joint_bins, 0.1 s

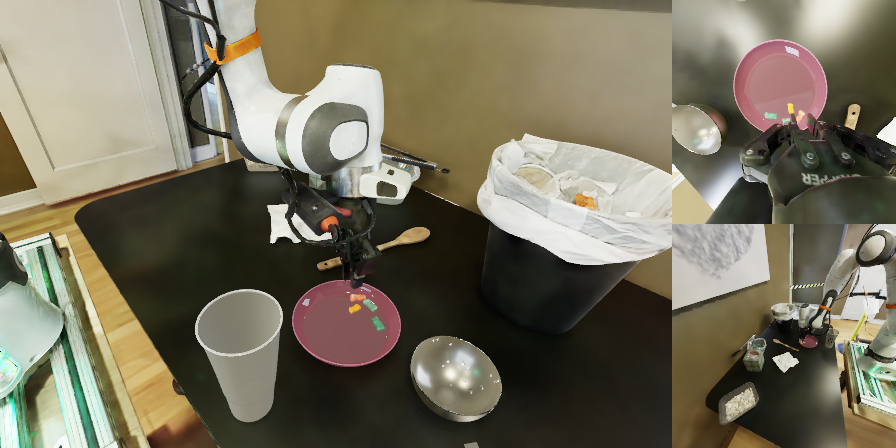R joints -22 27 3 -135 -31 161 23, 471 -159 66, -3 -14 -99, 25 96 -14, 25. Camera 127 -486 497, 56 62 -56, 76 -65 5

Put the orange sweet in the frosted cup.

122 130 132 130 132 128 121 71
